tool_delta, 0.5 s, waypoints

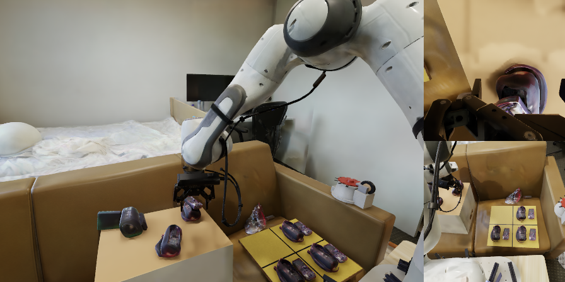R -66 461 669, -2 100 -4, -99 -3 -16, 85. Camera 776, 0 28 96, 100 0 0

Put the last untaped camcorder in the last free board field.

R489509531500498500499
